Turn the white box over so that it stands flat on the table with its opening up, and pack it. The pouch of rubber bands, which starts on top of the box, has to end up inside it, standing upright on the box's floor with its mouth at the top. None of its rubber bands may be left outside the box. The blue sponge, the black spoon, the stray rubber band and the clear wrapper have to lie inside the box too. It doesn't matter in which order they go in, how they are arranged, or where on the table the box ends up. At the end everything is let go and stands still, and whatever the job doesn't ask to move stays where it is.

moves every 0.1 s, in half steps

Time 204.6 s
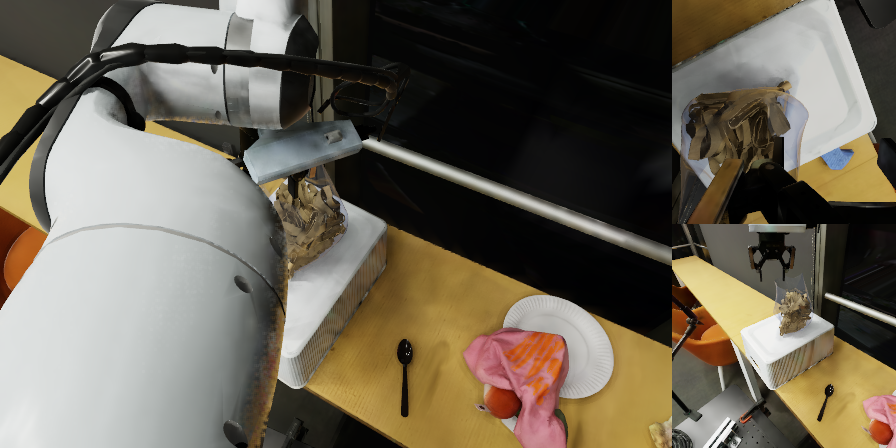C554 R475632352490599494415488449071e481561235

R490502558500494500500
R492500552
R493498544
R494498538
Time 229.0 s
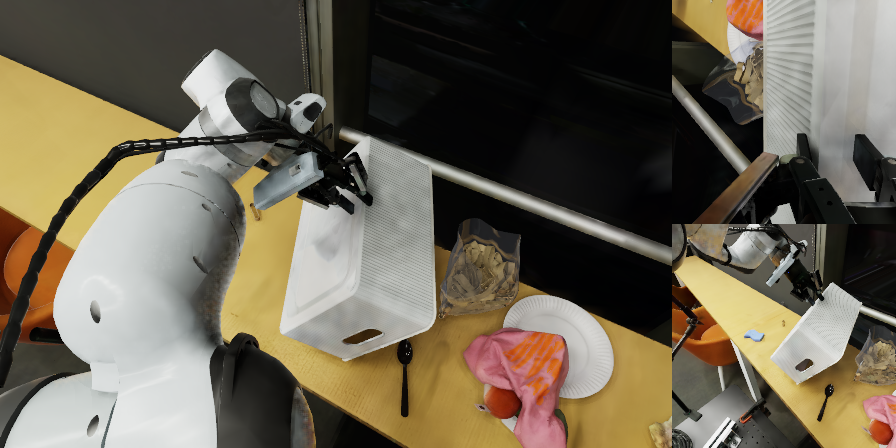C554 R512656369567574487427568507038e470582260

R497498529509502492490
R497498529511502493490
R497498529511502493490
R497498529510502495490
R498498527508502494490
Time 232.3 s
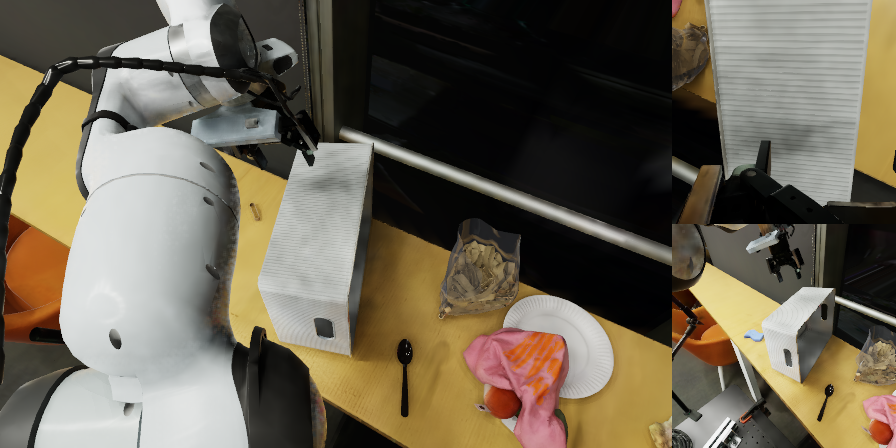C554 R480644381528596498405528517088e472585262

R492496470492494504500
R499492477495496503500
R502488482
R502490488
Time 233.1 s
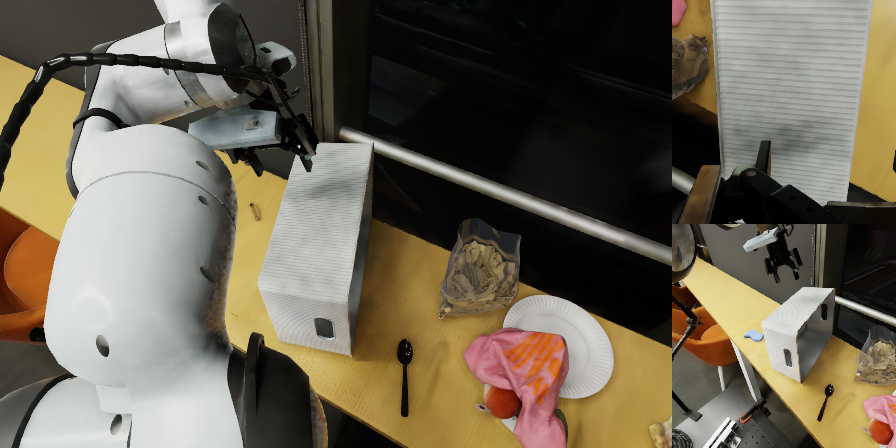C554 R479643376527596495405527514088e472582260

R500504508
R498502508
R500502508
R500502508
R500502508
R500502508
R500502508
R500502508
R500502508
R500502506
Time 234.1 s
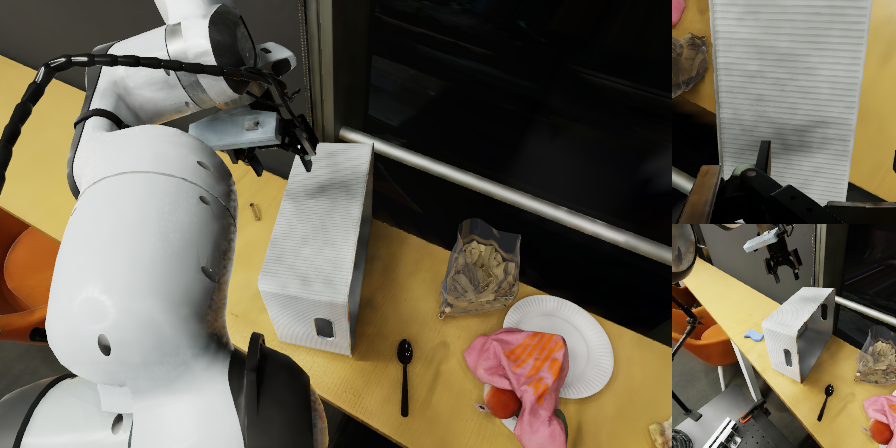C554 R479644377527596496405527514088e472582260

R500500506
R501498504
R501498504
hold
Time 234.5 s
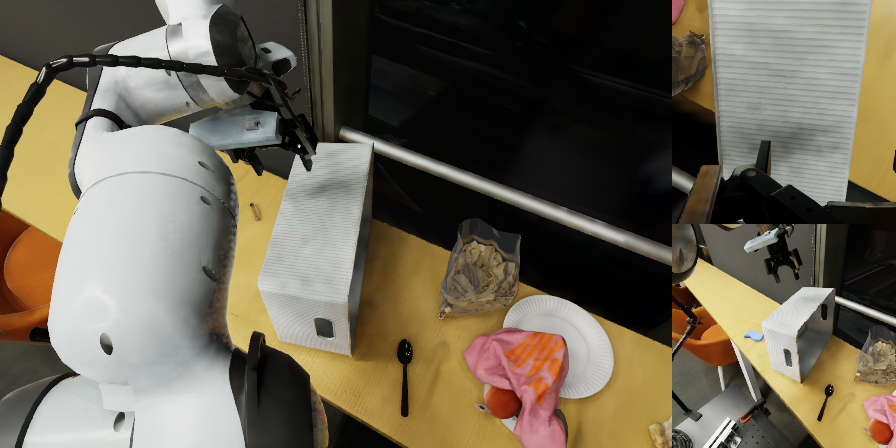C554 R479644377527596496405527514088e472582260

hold
hold
hold
hold
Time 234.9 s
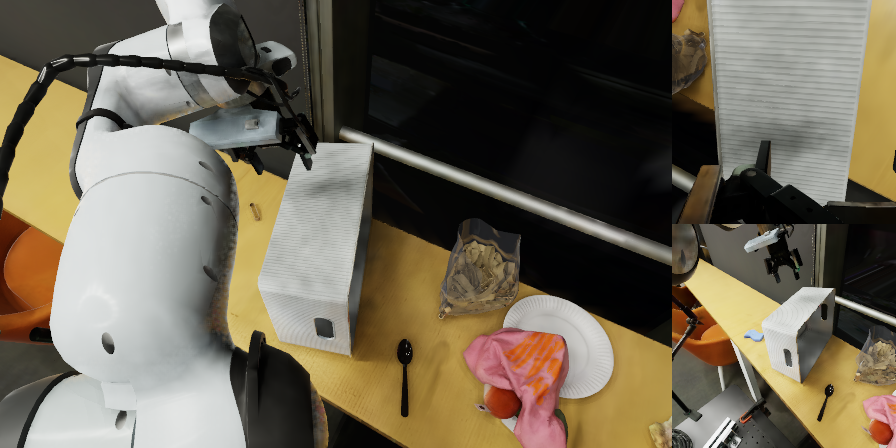C554 R479644378527596496405527514088e472582261

hold
R514498494502500515465
R530496491504500533465
R545492489507500546467
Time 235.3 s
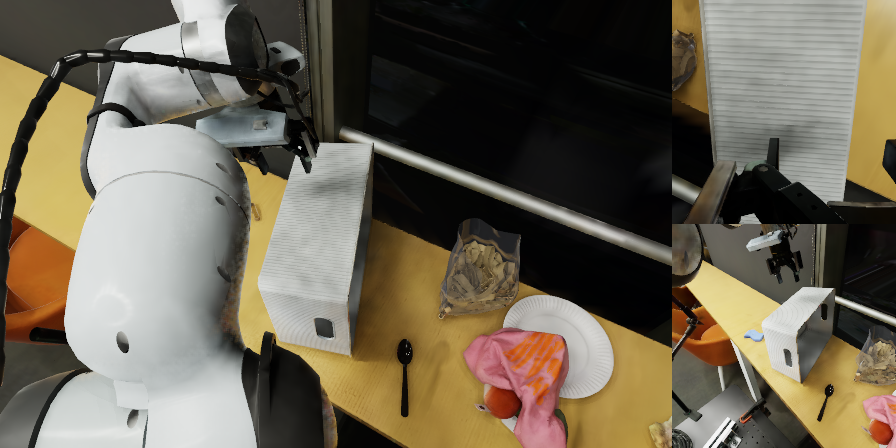C554 R480644379519598497403519515073e475582261

R558486482509498553476
R556484474509496553485
R547484469511496554494
R539488468511496554500
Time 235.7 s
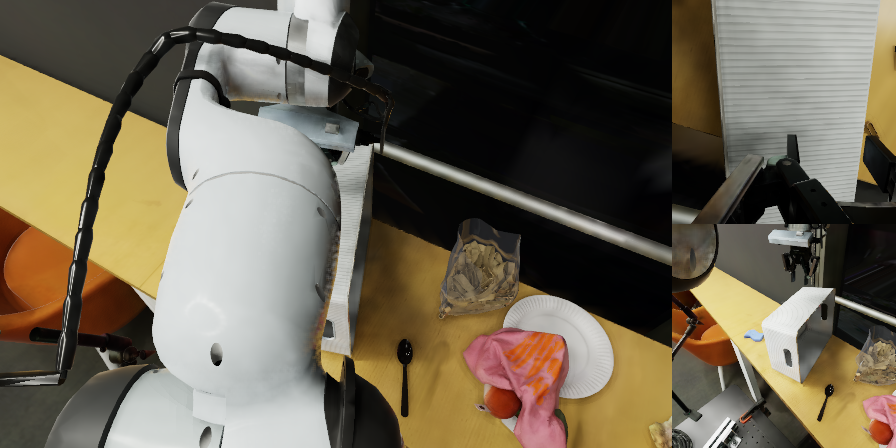C554 R491642379490600502402490516053e486579258

R535490467511496552500
R535492469511496552500
R537492470511496552500
R536492471511496552500
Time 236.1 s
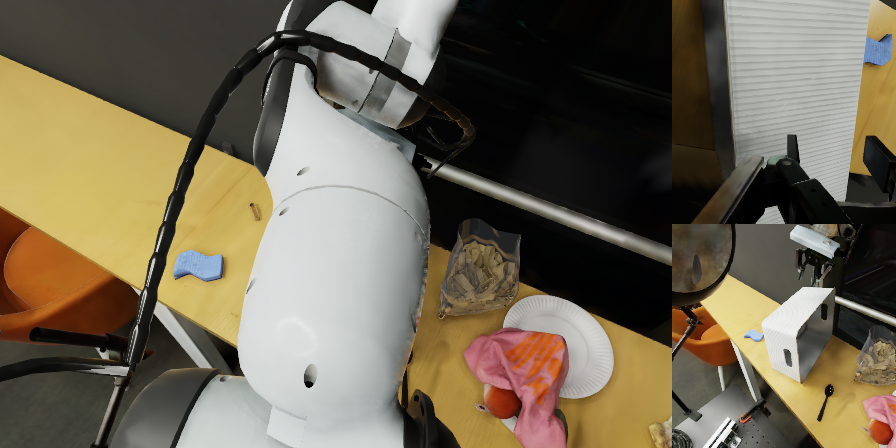C554 R499641377464593507408463515053e496578255

R536492471509496553500
R534494471507496552500
R535496475506496554500
R533504481508496555500
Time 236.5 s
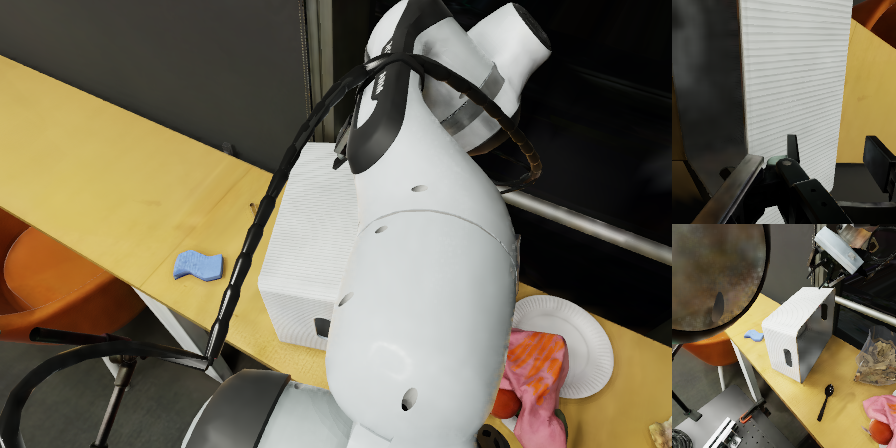C554 R506639373440579512422439513053e505580253

R534508485510496555500
R531518489510496555500
R528526492510496555500
R525536493508496555500
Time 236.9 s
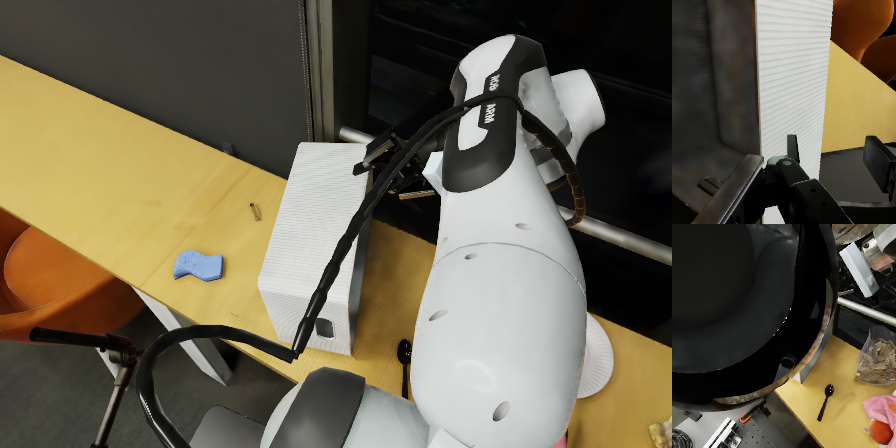C554 R513642371421559516441420510053e515588253

R523544494510496555500
R520554496510498555500
R520560498509498557500
R507566498509498557500
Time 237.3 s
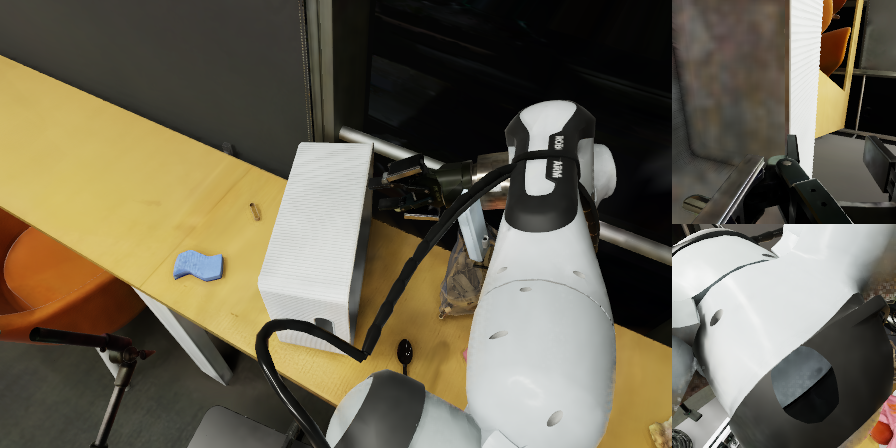C554 R517651370408535519466406506053e525600255

R496568501510498555500
R489550503508498540500
R469530507505496525500
R455510509502496513500
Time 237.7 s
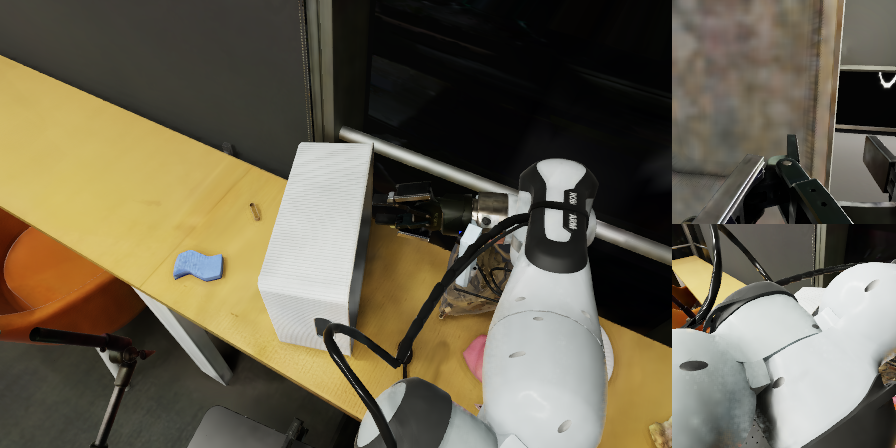C554 R518660370403516521485401504053e530613256

R447496509503494505500
R448496507
R451504504500496500500
R455508503
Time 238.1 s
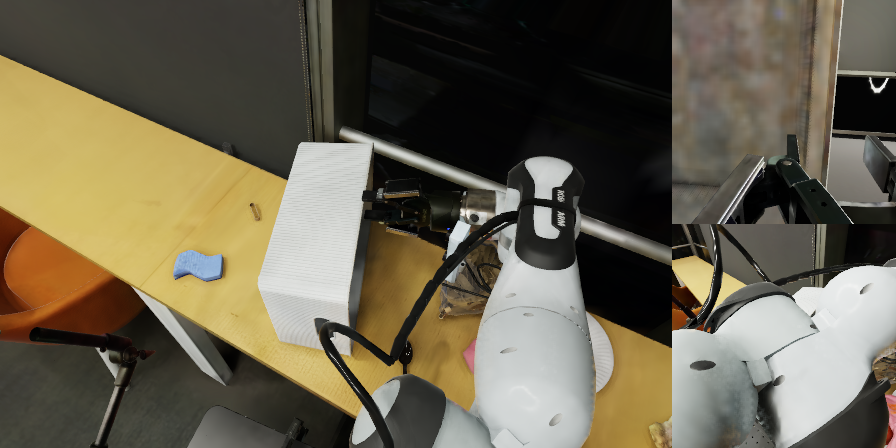C554 R512659372402512519488401501053e529614257

R460512502
R462512501
R462514501
R462512501496502499500
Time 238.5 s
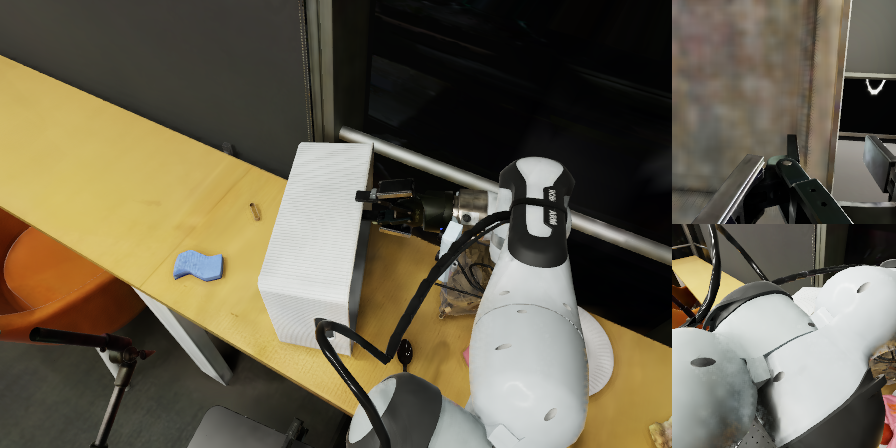C554 R509660373402511518489401501053e528614258

R466510500
R471508497
R476506497
R478504495
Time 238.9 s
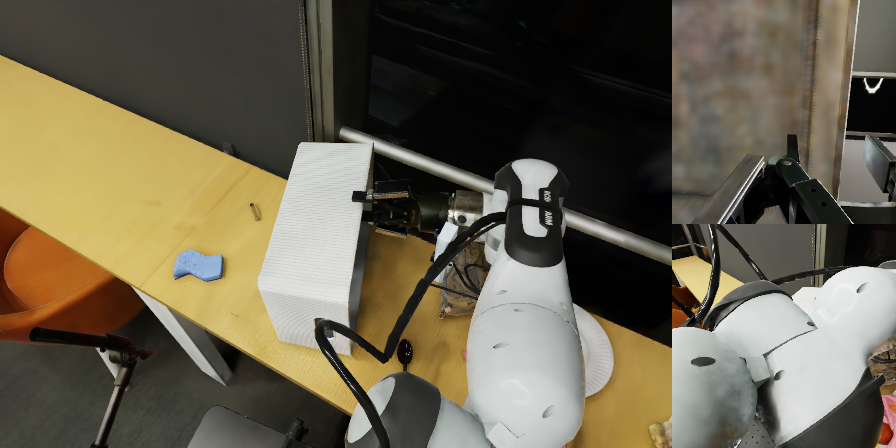C554 R508661373402510518490400501053e528614258

R480504496
R480504496
R479504493
R481508492
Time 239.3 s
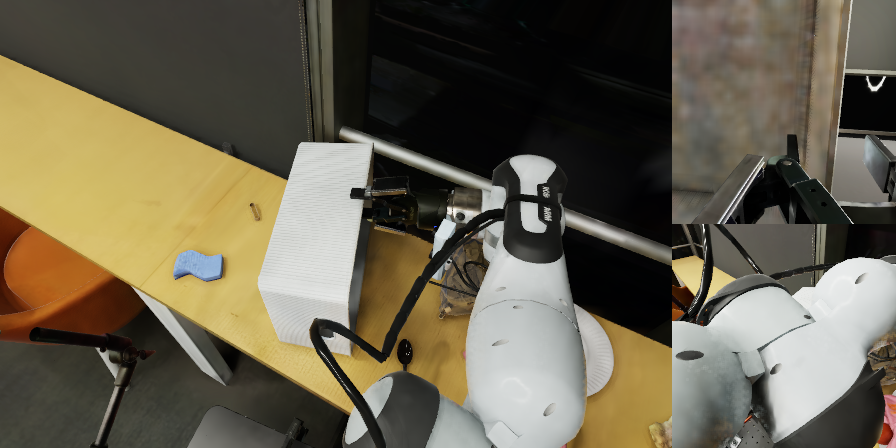C554 R507659374403511520489401501053e527612258

R485514489
R490516491
R495514494
R501508498
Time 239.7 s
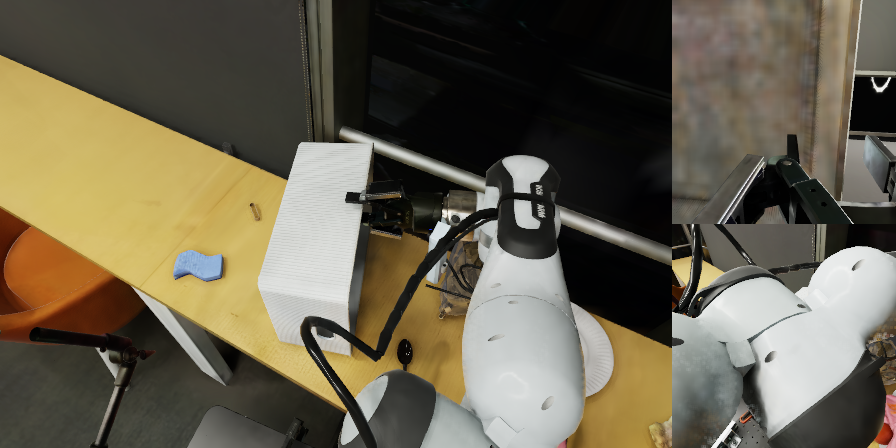C554 R505661372403513519488401503053e527609257

hold
R501498503
R501496504
R501496504
R501496504
R501496503
R501496503
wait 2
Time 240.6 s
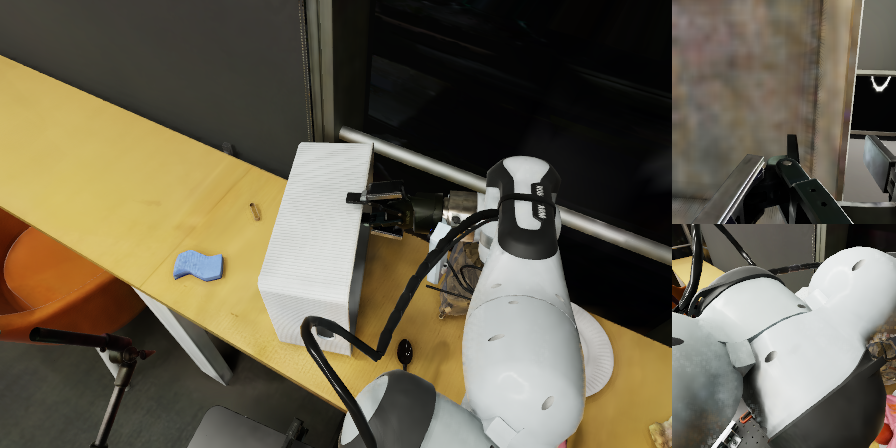C554 R506661372403513519488401503053e527609257

hold
R498500499501498503460
R498502499501498503460
R500502500499498502460
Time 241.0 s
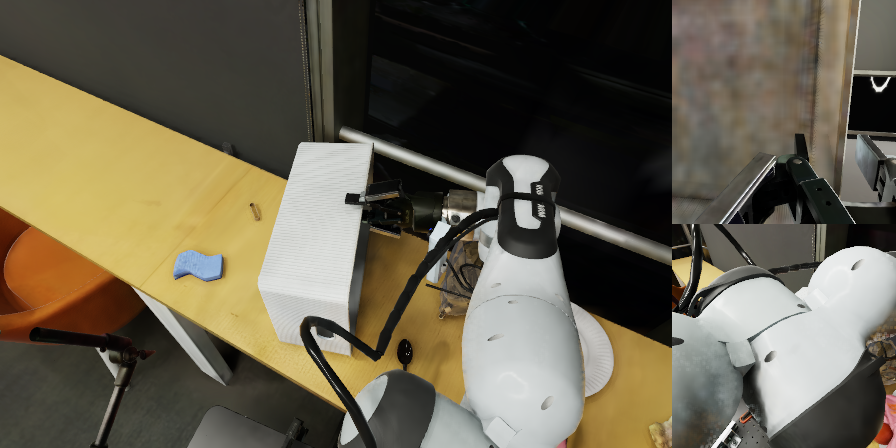C554 R505661373403512519488401502037e527610258

R501502498499498502460
R501504498499498502468
R501502496500498500477
R501500496500498500486
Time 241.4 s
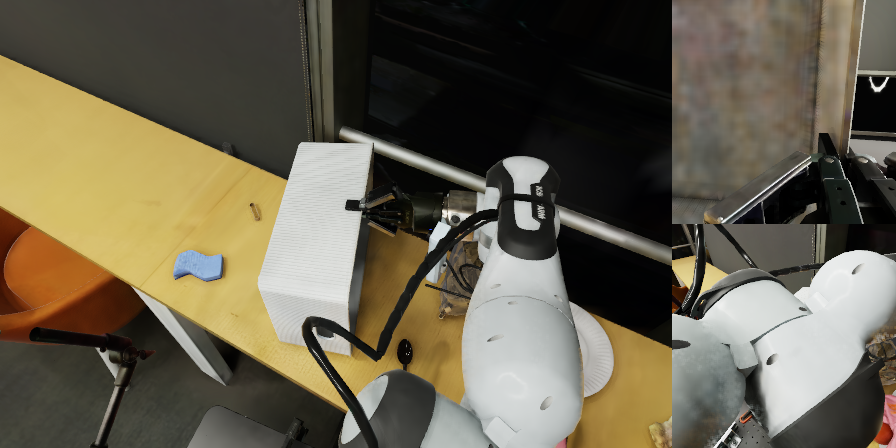C554 R505661373403512519488401502005e527610258

R501498496500498500495
R489488501499500491500
R479476506497500484500
R460464513495502469500
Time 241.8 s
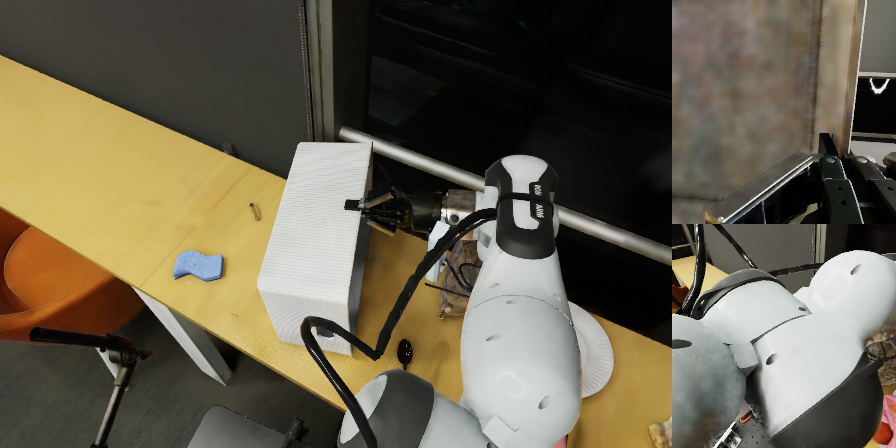C554 R504661373403513518487401502005e526609258

R445454521493506456496
R436450524489510446496
R433452519489512442496
R438462512487512441496
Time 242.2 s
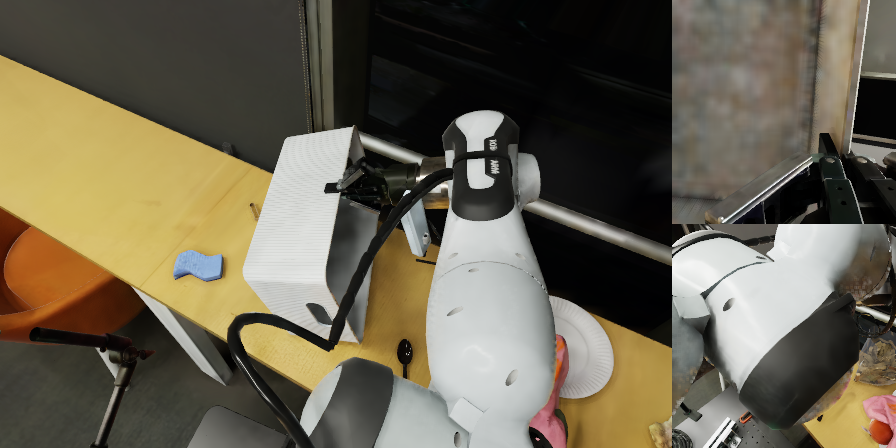C554 R495656380408534518466406504005e518599259

R444474506486514443496
R447488502486514445496
R449496501487514448496
R451506504487514448496
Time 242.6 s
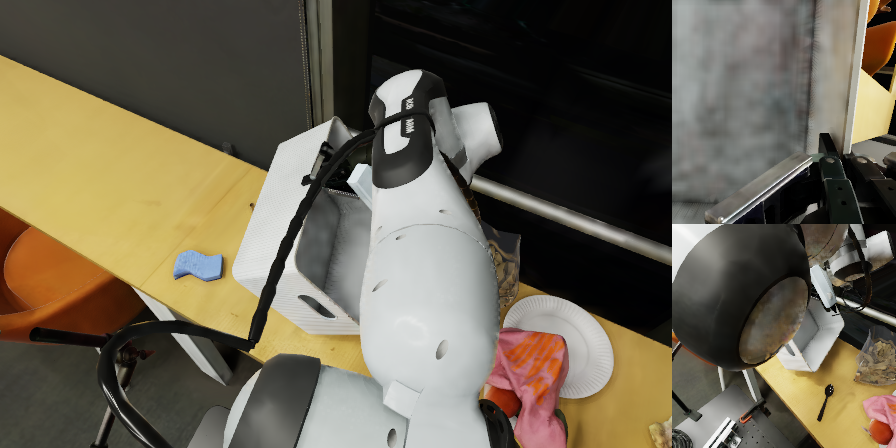C554 R484656383420558518443419511005e507588259

R453512504487516448496
R456520505487516446496
R458526506489516446496
R462534507489516446496
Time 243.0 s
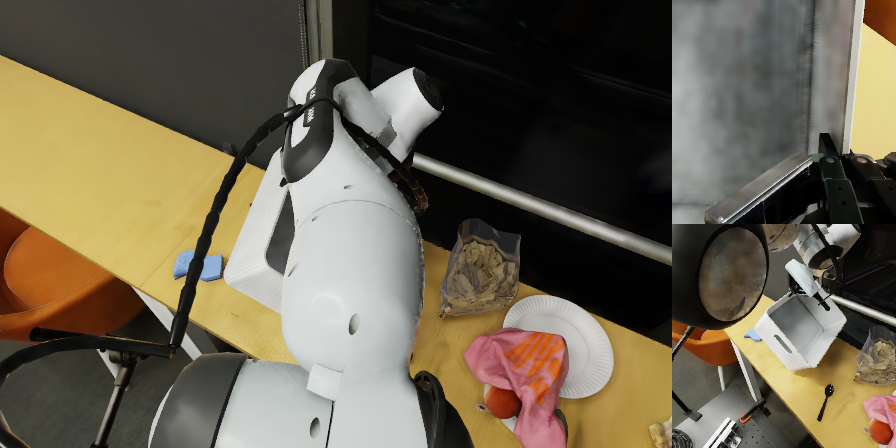C554 R474661386437576516426435518005e496585260

R465540510489514446496
R469548511489514446496
R471556514490514445496
R490538514495512461496
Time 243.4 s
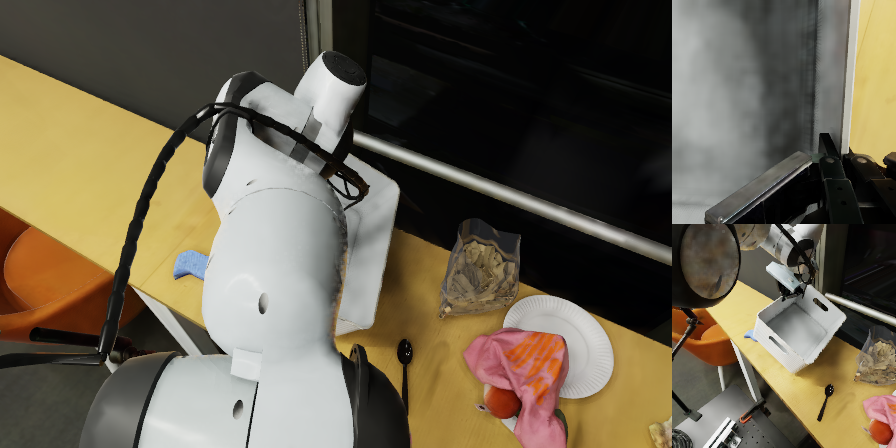C554 R464669387459590511413457524005e486585262

R490544520497512463496
R492550527497510463496
R500544527496510467496
R491554531496510465496
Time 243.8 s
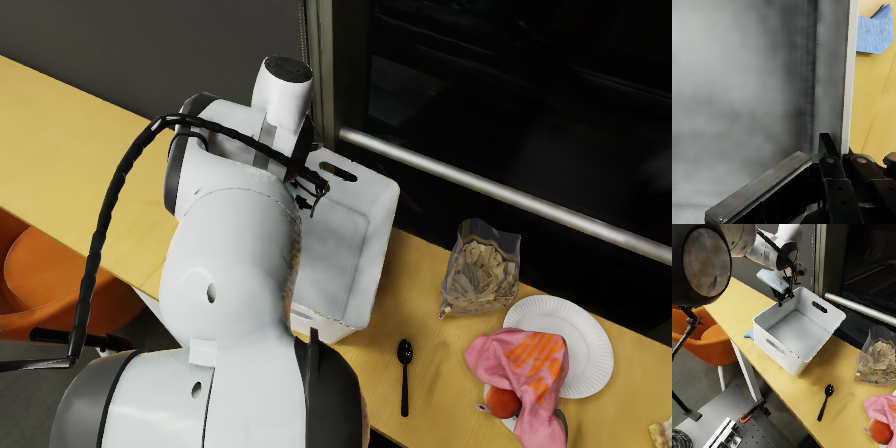C554 R460678389474596508408473528005e479589266

R484560533496510465496
R487558529496508465496
R487562529494506467496
R490556526493506469496
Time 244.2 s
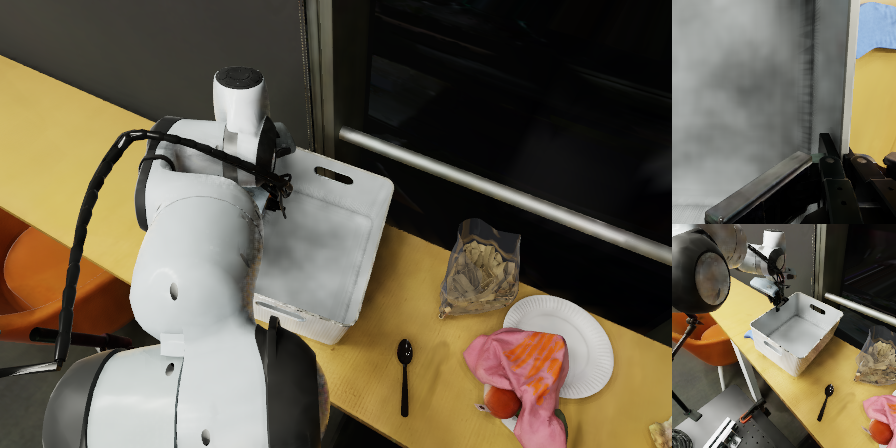C554 R454688391489599505406488531005e471598270

R496550526494506473496
R502540526495506475496
R507530523498506480496
R511520520499506483496
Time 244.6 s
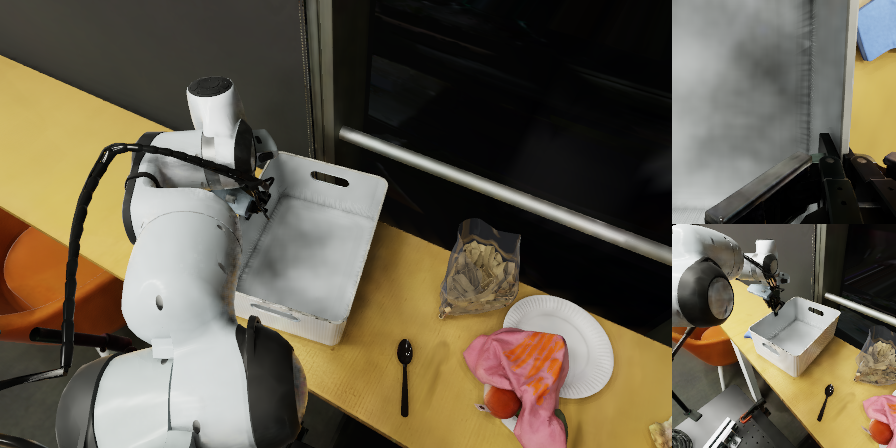C554 R450696393499600502405499532005e466609274

R513514519500504485496
R514508517500504487496
R512506516500504487496
R512506514500504487496
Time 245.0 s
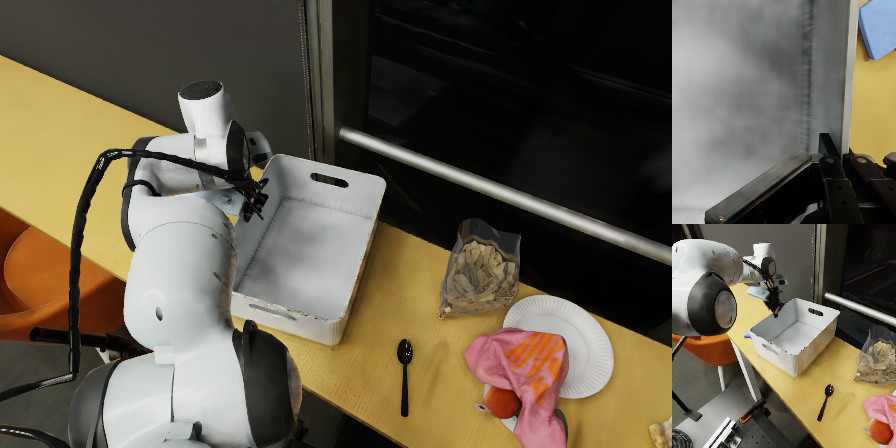C554 R449699394503600500406503533005e465616275

R510508516502504488496
R508510515501502490496
R508510513503502490496
R508510513502502492496
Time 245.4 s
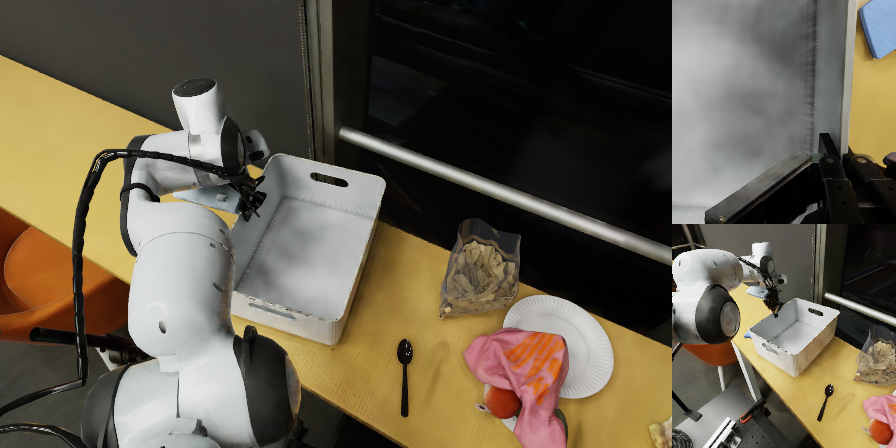C554 R449699394506600499406506534005e464622276

R509510511504502495496e499528504
R512510510504502495496e499520502
R512510508
R512510508
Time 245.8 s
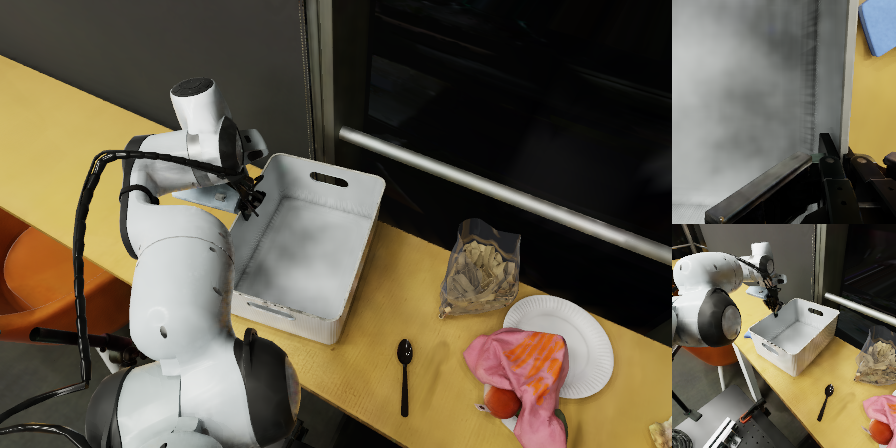C554 R449699395507600499406507534005e464625277

R512510508
R512510508
R511510505
R511510505
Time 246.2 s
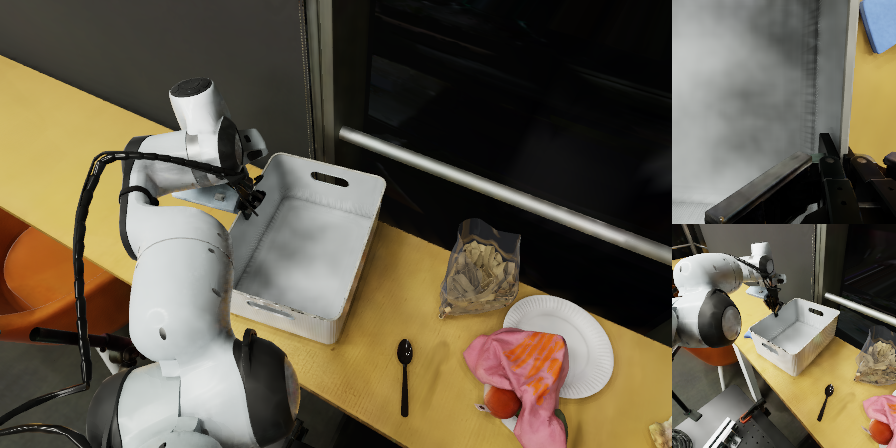C554 R449699395508600500406507534005e463625277

R510510503
R510510503
R510510503501500498540
R510510503501500498540
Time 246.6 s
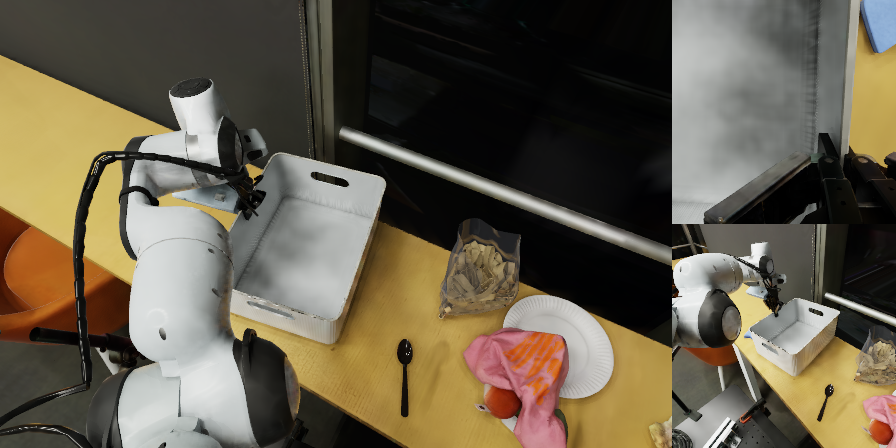C554 R450699395508600500406508534011e463625277

R508462502501500498540
R499406504502500501531
R506380495501500503523
R514384475499500504515
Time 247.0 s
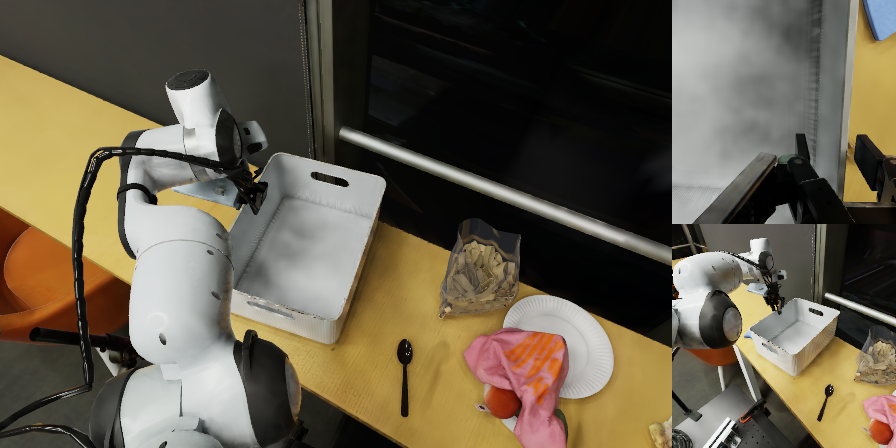C554 R451693397509600503407508535044e464624276

R536386446495500503506e512306455
R554416420492500504500
R566440401492498506500
R573470378487496507500
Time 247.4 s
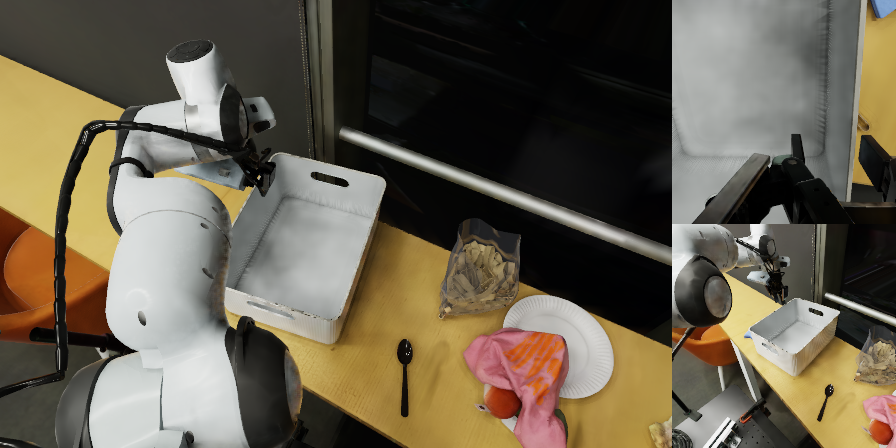C554 R458678398509599508408506538047e466607273

R557506371482494505500
R556532360479494506500
R554528368487492507500
R555504377493492508500
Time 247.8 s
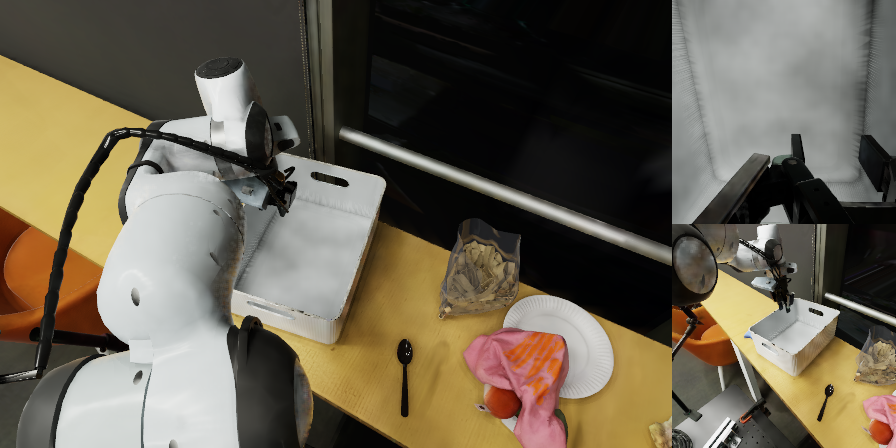C554 R469684386509600501408508539047e469593267

R541482395496492507500
R541472395495492509500
R541470395497490510500
R548476391499490510500
